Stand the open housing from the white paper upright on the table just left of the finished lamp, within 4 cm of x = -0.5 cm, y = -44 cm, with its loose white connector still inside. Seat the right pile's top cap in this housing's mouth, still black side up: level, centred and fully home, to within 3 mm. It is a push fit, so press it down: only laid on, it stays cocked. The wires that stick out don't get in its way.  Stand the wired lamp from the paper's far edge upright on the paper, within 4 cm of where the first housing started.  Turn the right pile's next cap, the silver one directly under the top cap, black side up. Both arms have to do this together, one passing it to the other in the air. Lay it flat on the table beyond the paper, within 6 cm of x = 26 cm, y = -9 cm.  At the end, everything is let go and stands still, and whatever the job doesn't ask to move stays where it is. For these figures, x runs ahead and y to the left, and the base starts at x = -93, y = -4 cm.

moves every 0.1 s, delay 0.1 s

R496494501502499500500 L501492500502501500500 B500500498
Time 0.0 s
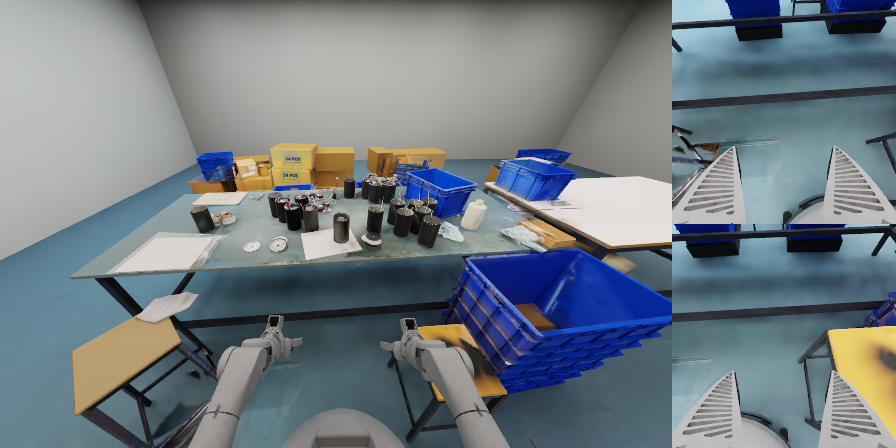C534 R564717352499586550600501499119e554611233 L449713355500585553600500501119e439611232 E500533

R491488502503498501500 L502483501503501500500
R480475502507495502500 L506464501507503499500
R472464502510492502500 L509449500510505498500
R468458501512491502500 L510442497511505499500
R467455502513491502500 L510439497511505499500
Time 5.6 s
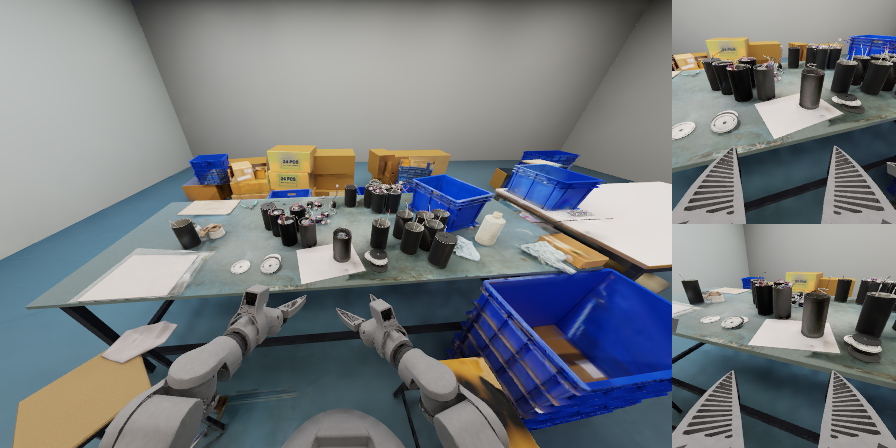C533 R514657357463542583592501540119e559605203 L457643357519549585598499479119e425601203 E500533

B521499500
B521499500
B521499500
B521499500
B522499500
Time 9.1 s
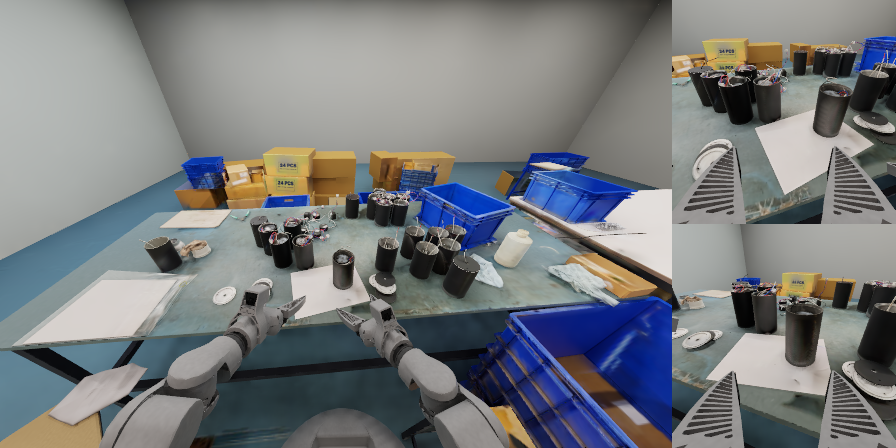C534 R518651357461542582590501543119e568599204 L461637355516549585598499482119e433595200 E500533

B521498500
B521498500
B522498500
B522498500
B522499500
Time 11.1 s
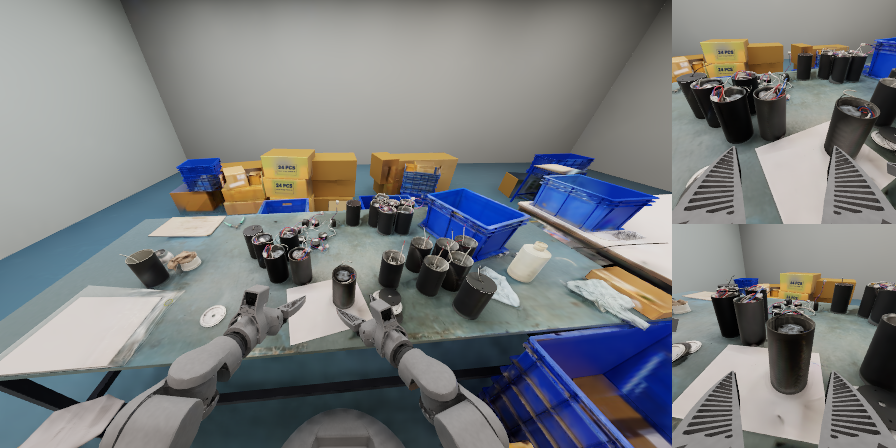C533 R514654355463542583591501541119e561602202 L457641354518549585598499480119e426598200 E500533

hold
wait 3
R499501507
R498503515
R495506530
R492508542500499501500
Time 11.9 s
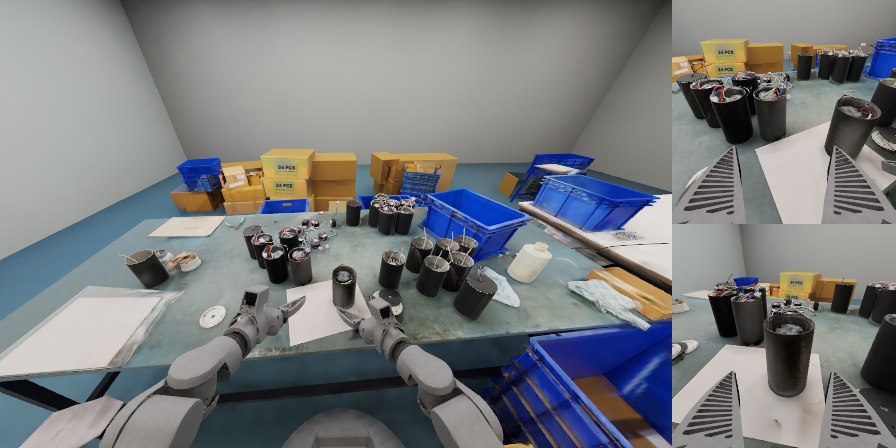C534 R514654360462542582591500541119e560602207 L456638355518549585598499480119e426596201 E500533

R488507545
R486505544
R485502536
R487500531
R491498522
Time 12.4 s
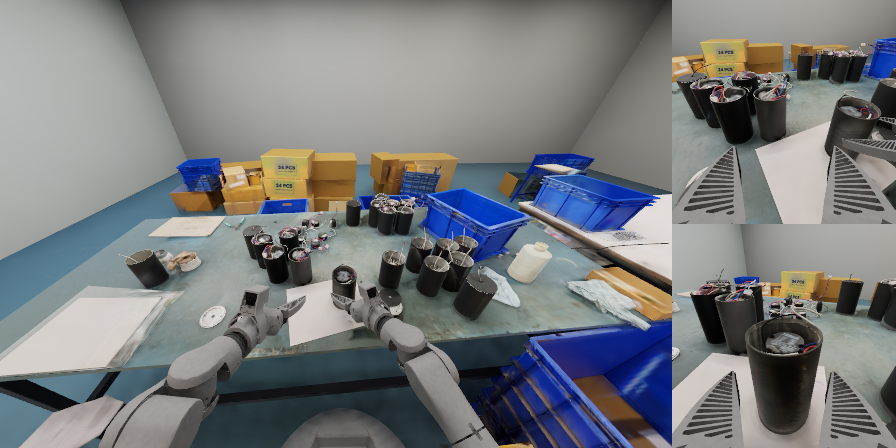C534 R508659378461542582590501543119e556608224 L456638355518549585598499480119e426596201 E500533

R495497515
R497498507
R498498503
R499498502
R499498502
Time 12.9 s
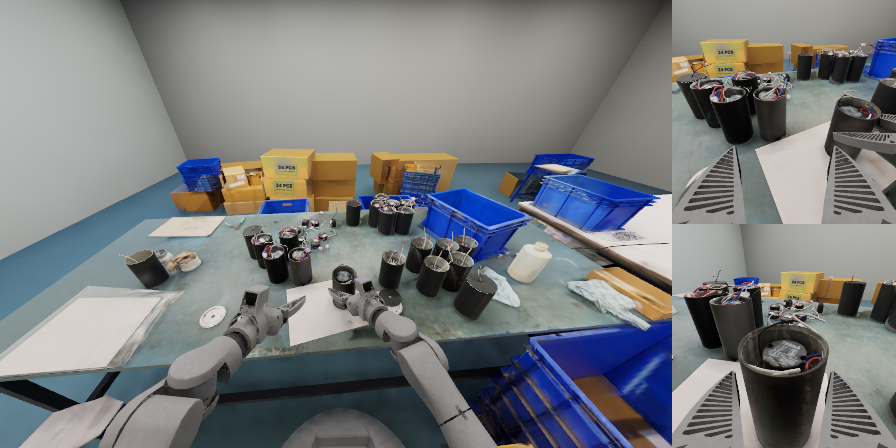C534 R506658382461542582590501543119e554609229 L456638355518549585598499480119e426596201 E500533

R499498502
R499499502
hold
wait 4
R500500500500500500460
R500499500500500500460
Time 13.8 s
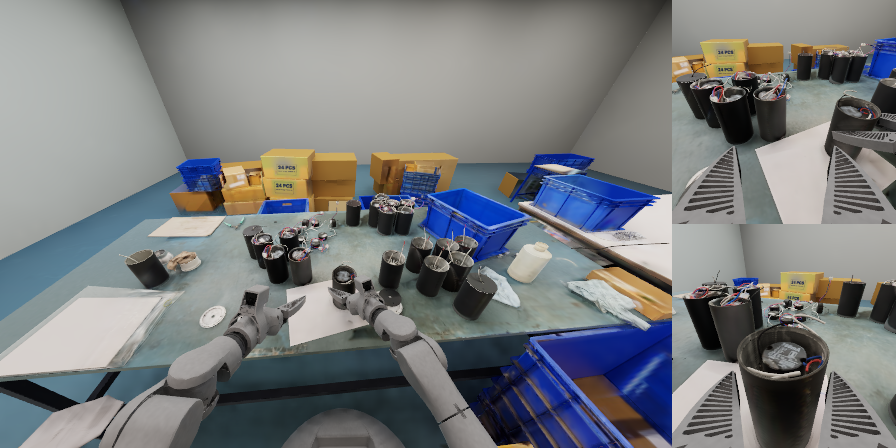C534 R506658383461542582591501542111e554609230 L456638355518549585598499480119e426596201 E500533

R500499500500500500460
R500499500500500500460
R500495499500500500460
R501491498
R501482497
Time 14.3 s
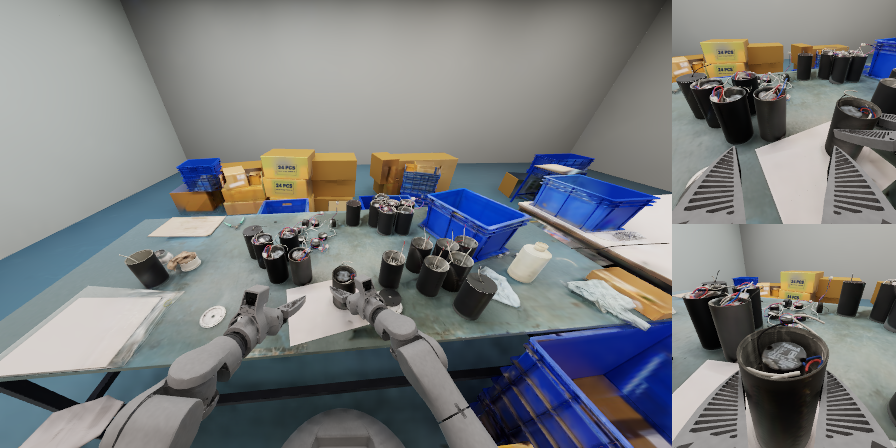C534 R506657383461542582591502542104e554609229 L456638355518549585598499480119e426596201 E500533

R502475496
R502479496
R503486497
R503494498
R502497499
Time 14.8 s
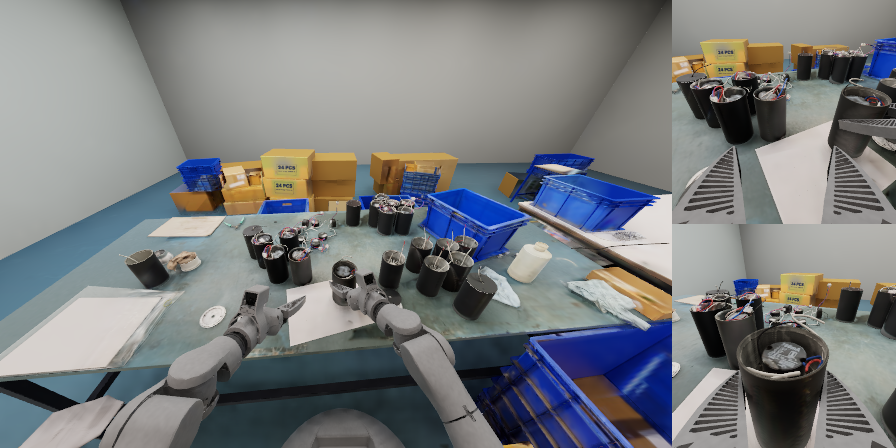C534 R506649381461542582591502542104e554608228 L456638355518549585598499480119e426596201 E500533

R502499500
R502499500
R502498500
R502498500
R502499500
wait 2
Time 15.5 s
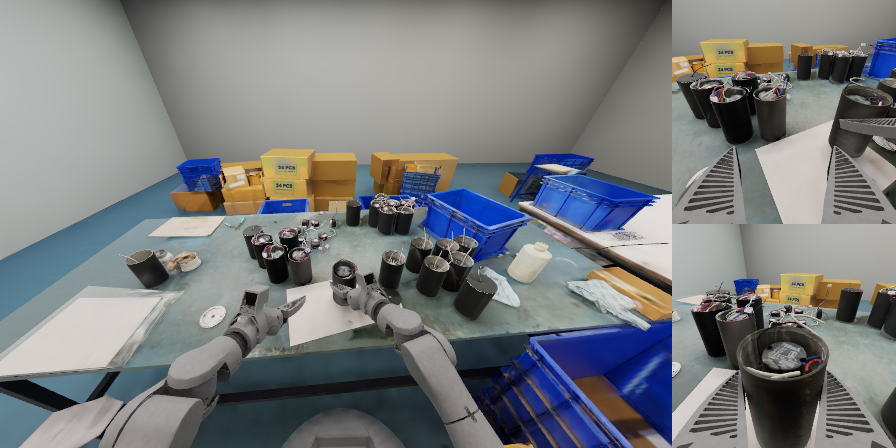C534 R506649381461542582591502542104e554608227 L456638355518549585598499480119e426596201 E500533

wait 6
R509500498500503500490
R518500497500505500490
R538501493500510500490
R553500489500514500490
R560502485499517501490
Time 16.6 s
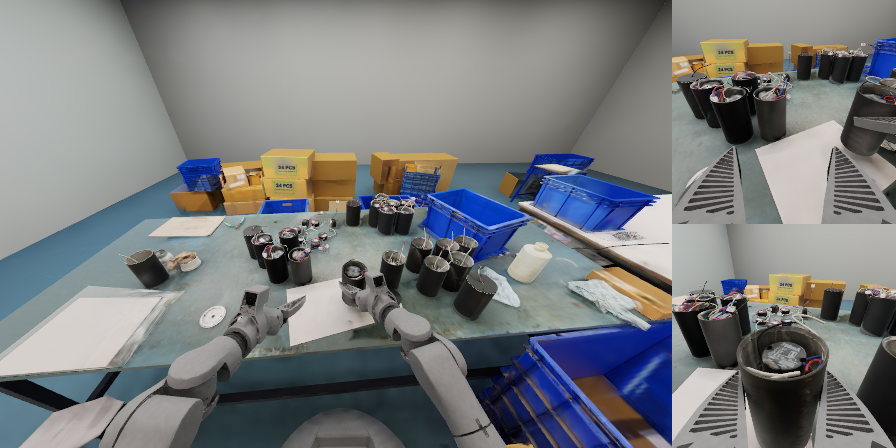C534 R518649380470542586595500533104e554607223 L456638355518549585598499480119e426596201 E500533

R561502484499517501490
R561503484499517501490
R561503484500517502490
R561502485500517502490
R561502485500518501490
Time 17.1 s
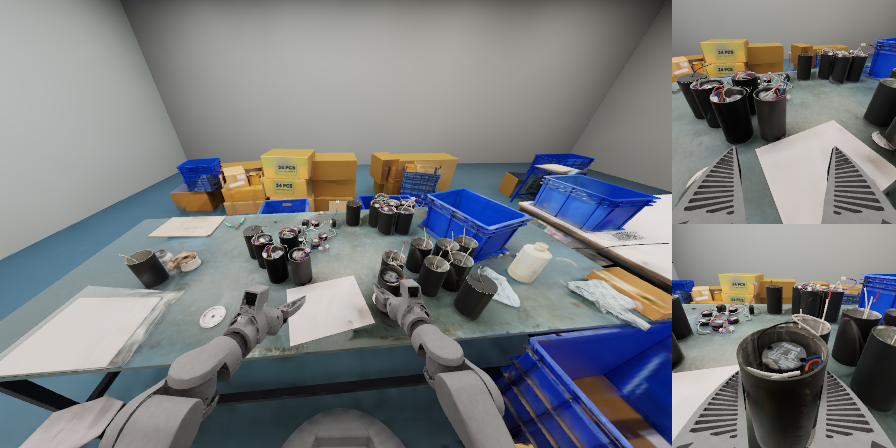C534 R552649373498542591600500503104e549603212 L456638355518549585598499480119e426596201 E500533

R561502485500518502490
R561502485500517502490
R562502486500517501490
R561502486500517501490
R549506489500514502490e502503505
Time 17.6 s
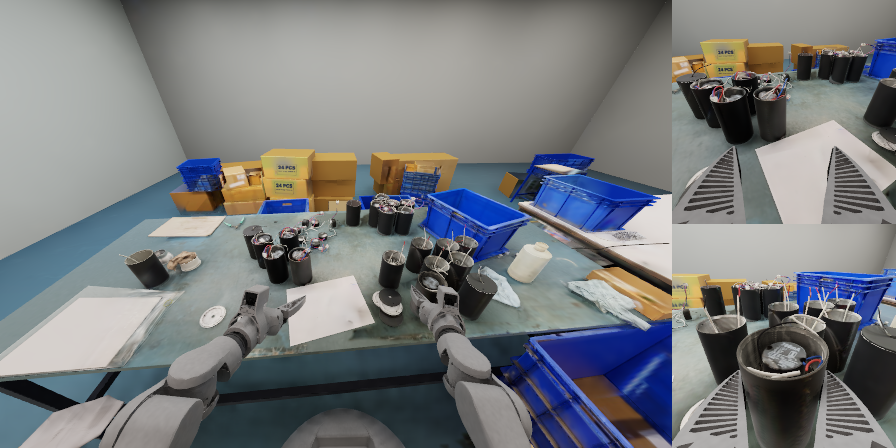C534 R586650366526542587596499472104e544601210 L456638355518549585598499480119e426596201 E500533

R537509493501511502490e508505506
R520513498500506500490
R507516501
R500514502
R500511502e510503500
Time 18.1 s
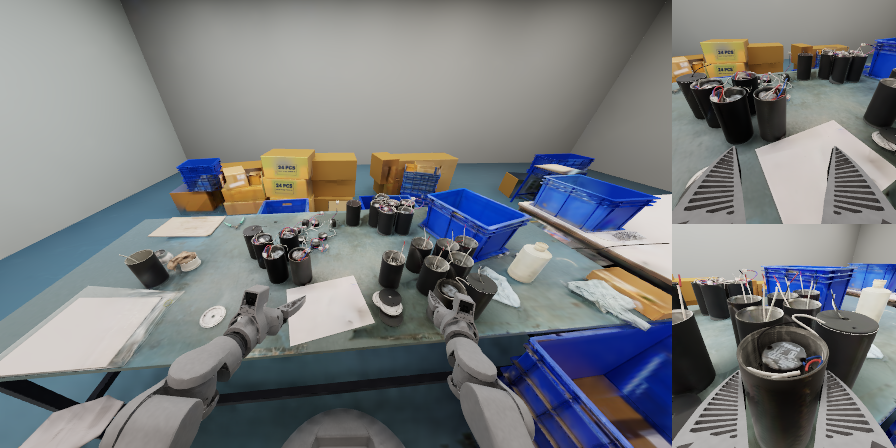C534 R600656363537542583591500459104e545602212 L456638355518549585598499480119e426596201 E500533

R500507502e511503499
R498503502
R497501502
R496501502
R496501502
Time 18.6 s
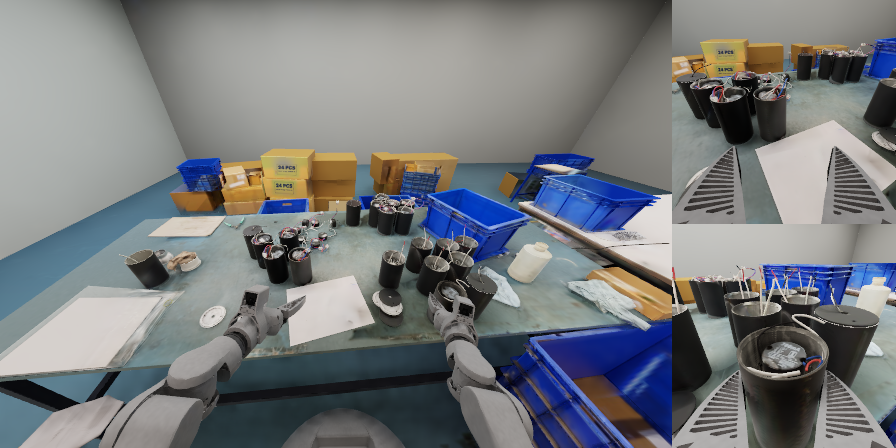C534 R601658363538542583591500459104e547603212 L456638355518549585598499480119e426596201 E500533

R496501502
R498501501
R498501501
hold
hold
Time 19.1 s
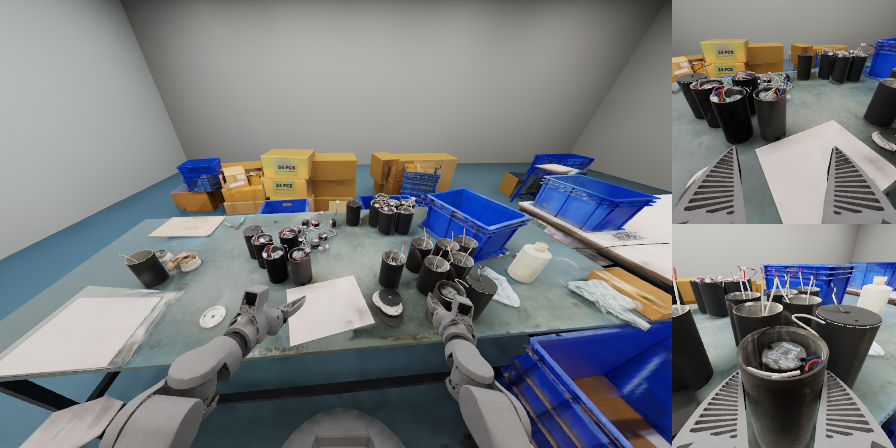C534 R600658363537542583591500459104e547603212 L456638355518549585598499480119e426596201 E500533

hold
hold
R500501500500500500515
R500500500500500500515
R498499494500500500514
R495498489
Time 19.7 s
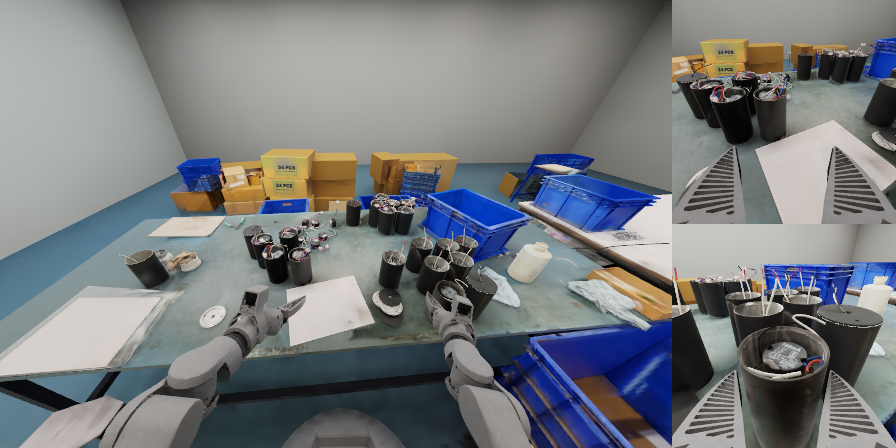C534 R600658363537542583591501459115e547602211 L456638355518549585598499480119e426596201 E500533

R489497475
R485496465e500483465
R474498468498499500500e500482467
R464499476496496501500
R454499490494494501500
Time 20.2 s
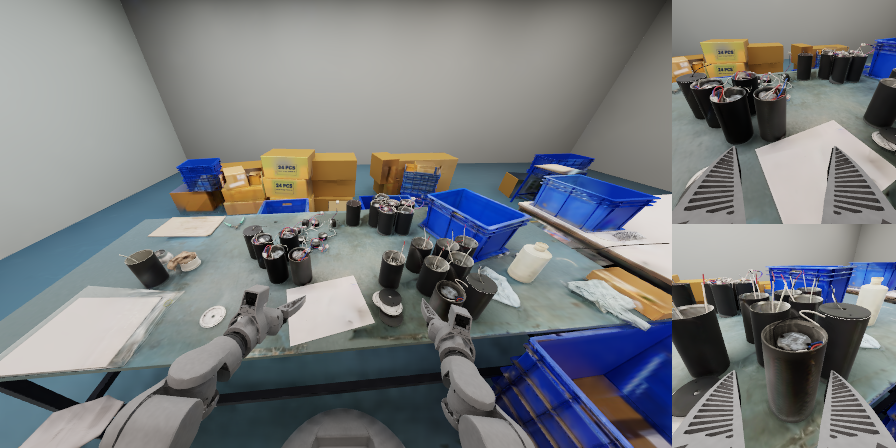C534 R589655353535543584592502461116e546597201 L456638355518549585598499480119e426596201 E500533

R448502499493493501500
R451506513492491501500
R457509523492490501500
R464513536492489502500
R471518545491488502500
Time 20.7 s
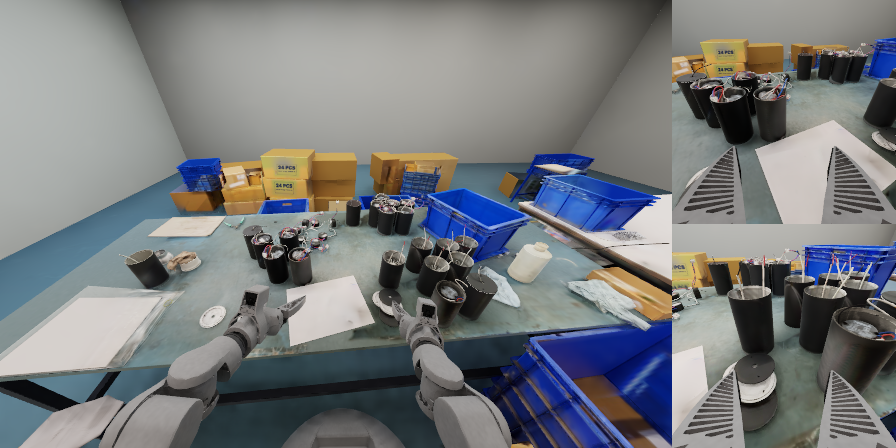C534 R564658358520554581597501475116e545599205 L456638355518549585598499480119e426596201 E500533

R480521548492489502500
R485522547493491501500
R495519533496495500500
R502514520
R504509508
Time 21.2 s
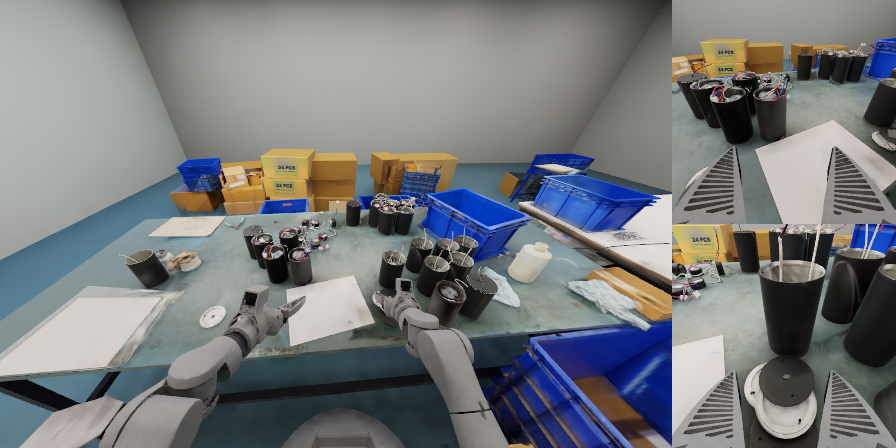C534 R554669377506564577600502490116e547607229 L456638355518549585598499480119e426596201 E500533

R503503503
R503500501
R503500500
R503501500
R502501500
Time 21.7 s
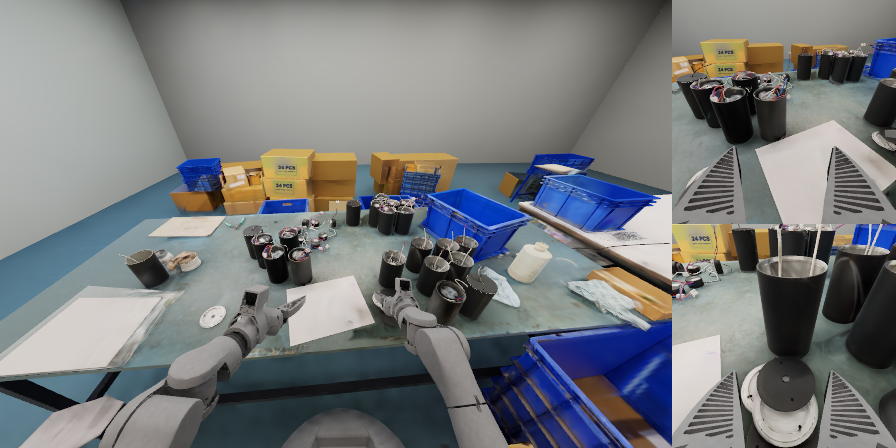C534 R554670378507564577600502490116e548608231 L456638355518549585598499480119e426596201 E500533

hold
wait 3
R501502501499500500500
R501505503498500500500
R502510505496499501489
R502514506494498501489
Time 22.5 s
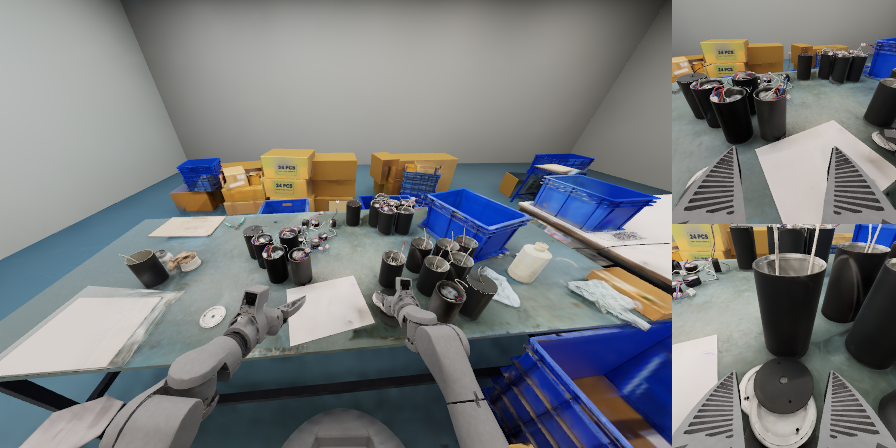C534 R555672379506566575600502490111e548608233 L456638355518549585598499480119e426596201 E500533

R502512505496499500495
R500509503
R500508500
R500506500
R500504500
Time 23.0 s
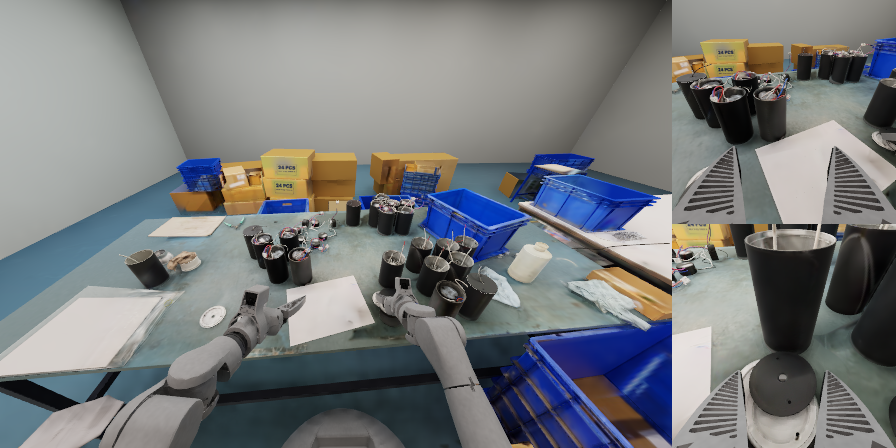C534 R556677381505568573600502491105e548608237 L456638355518549585598499480119e426596201 E500533

R500503500
hold
hold
hold
hold
R500500500500500500468
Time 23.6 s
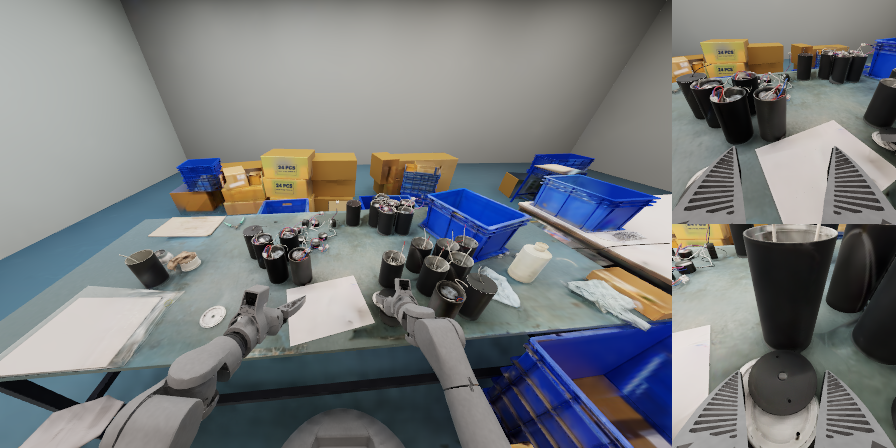C534 R556678381505569573600502491105e548609237 L456638355518549585598499480119e426596201 E500533

R500500500500500500468
R500499500500500500486
R500499500500500500486
R500495498500500500486
R500490497
R500481493
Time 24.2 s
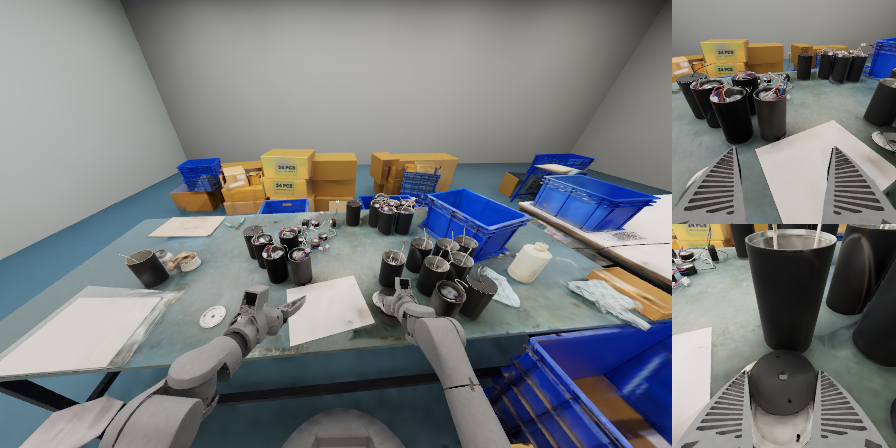C534 R556676381505568573600502491088e548608237 L456638355518549585598499480119e426596201 E500533

R500475490
R499480491
R498488492
R498496494
R498501496
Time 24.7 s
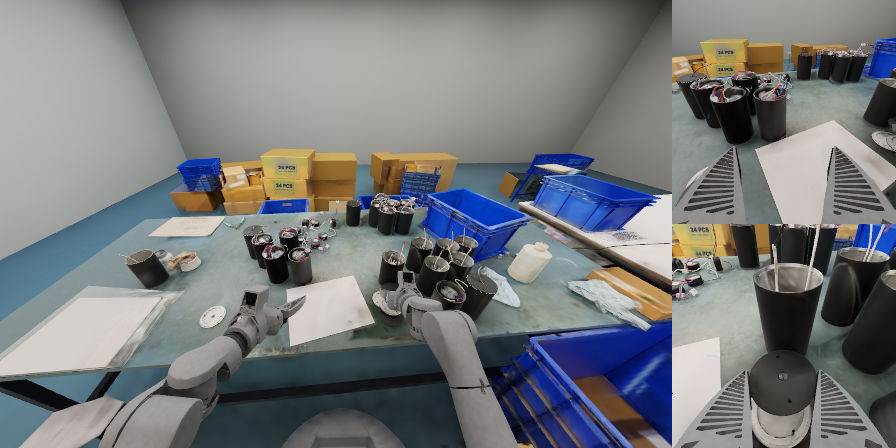C534 R556666379505568573600501492088e548608236 L456638355518549585598499480119e426596201 E500533

R498503496
R498503496
R498503497
R498503497
R499502497
R500502498
hold
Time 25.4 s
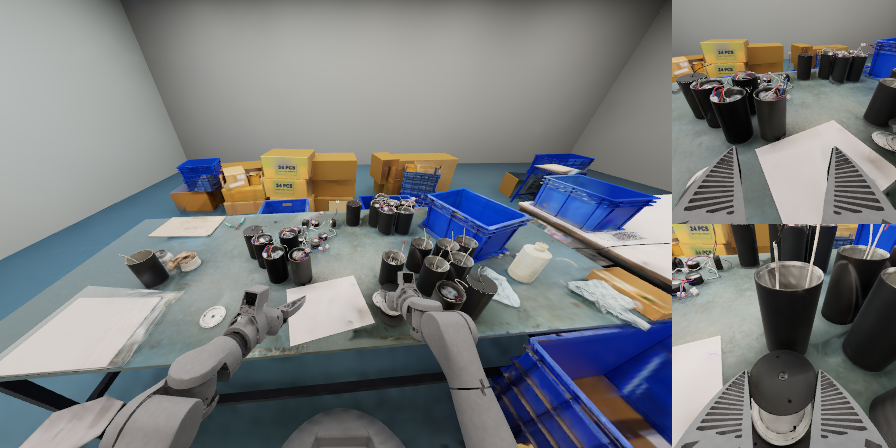C534 R556666378505568573600502491088e548608236 L456638355518549585598499480119e426596201 E500533

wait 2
R504493499
R508487497500502500490
R516471494501504499490
R523460491502506500490
R528452490502507500490
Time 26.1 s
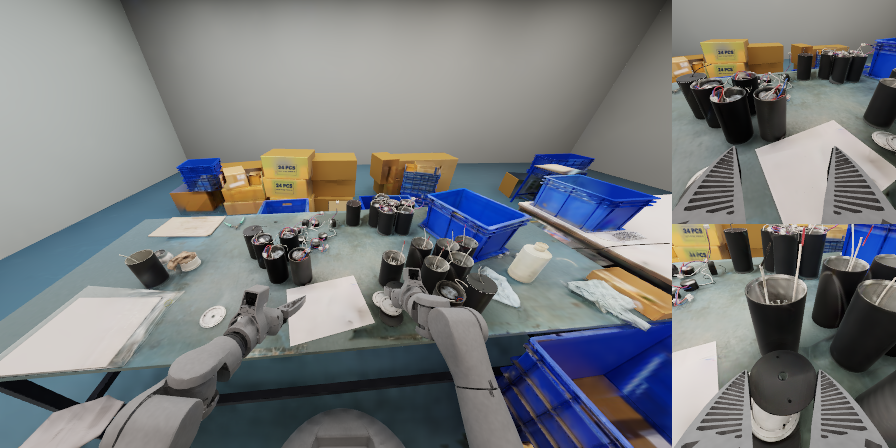C534 R561658376509568573599501487088e547608236 L456638355518549585598499480119e426596201 E500533

R528450489502508500490
R532455489503508500490
R537462487503507500490
R544477483502506499490e542508497
R554489480500505498490e544507492
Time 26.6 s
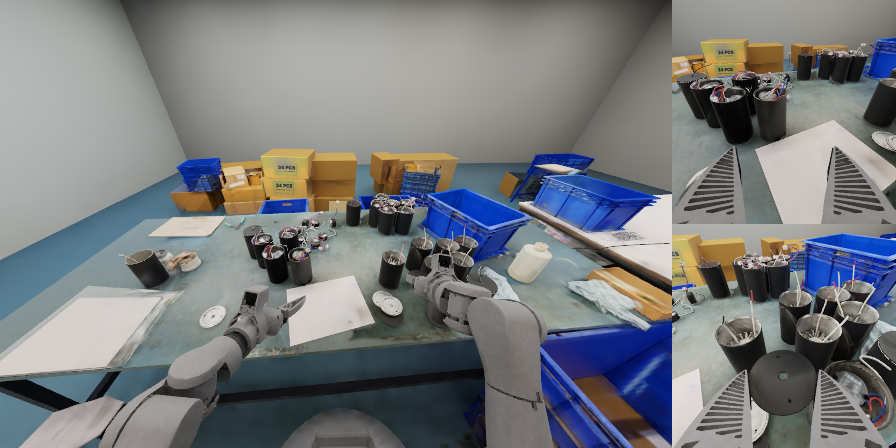C534 R577638370518565574596504474088e546608237 L456638355518549585598499480119e426596201 E500533

R556495480500504497490e539504488
R545499483500502497490
R525501490
R516500495
R507499499
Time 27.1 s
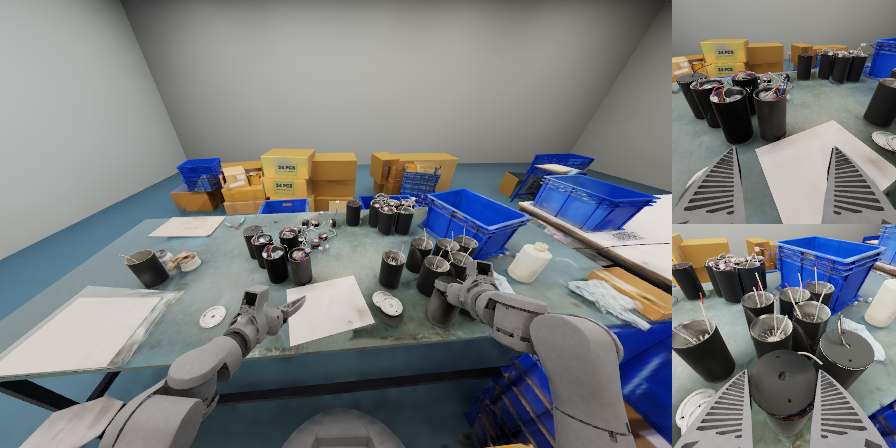C534 R599637361523565573595502469088e561609232 L456638355518549585598499480119e426596201 E500533

R503498501e510499495
R500498501e508499497
R504498501
R502498501
R502498501
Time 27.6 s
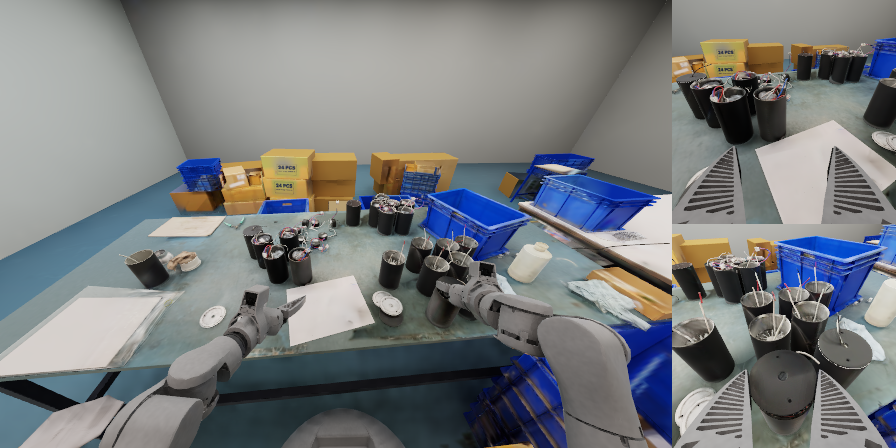C534 R599637361522565573595502470088e564609231 L456638355518549585598499480119e426596201 E500533

R502498501
hold
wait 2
R501502500
R501505500
R500508499501500501490
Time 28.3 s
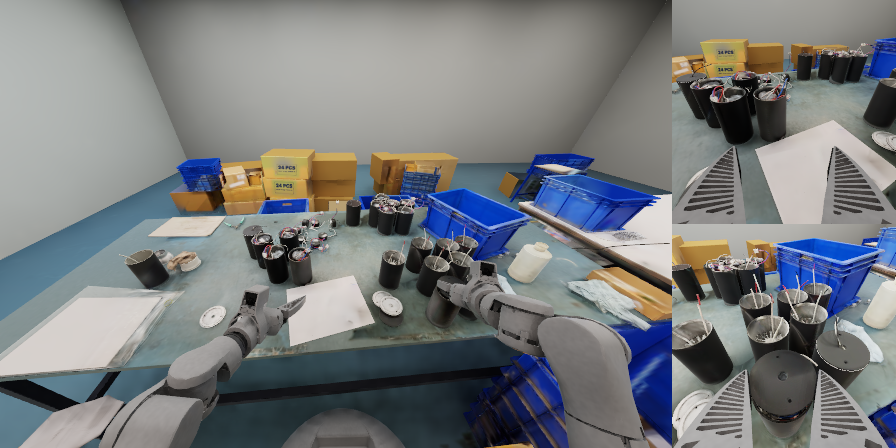C534 R600637361523564573595501469088e565609231 L456638355518549585598499480119e426596201 E500533

R498510499e515497485
R498510499e517497487
R498508499
R497505499
R498505499
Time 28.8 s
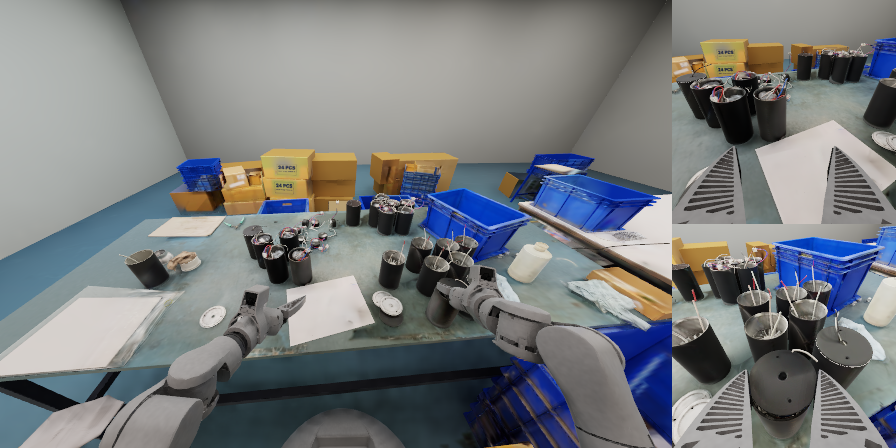C534 R600640361523563574595502469088e570608226 L456638355518549585598499480119e426596201 E500533

R498503500499500500521e511498497
R498502500499500500521e513498497
R498495500500499500515
R496490499
R499490500500500500479
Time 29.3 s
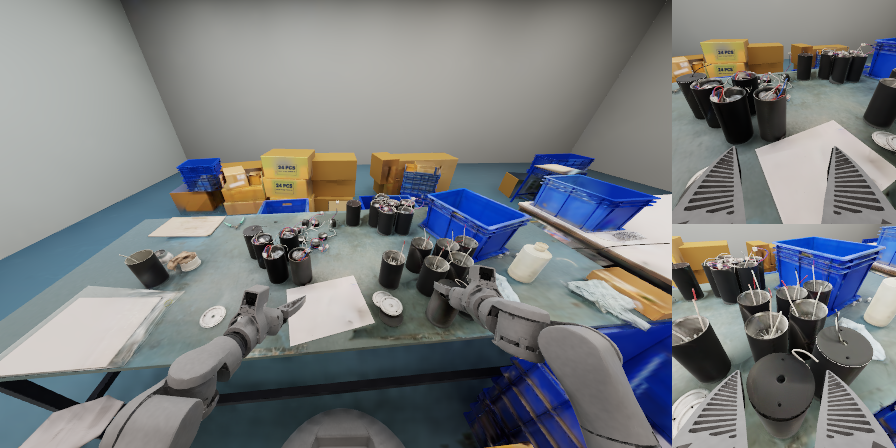C534 R600640361523563574595502469106e573608225 L456638355518549585598499480119e426596201 E500533

R499490503500500500479
R499494505500500501460e509500509
R500497506500501501469e511500508
R503500506500501500469
R499501505500500500485
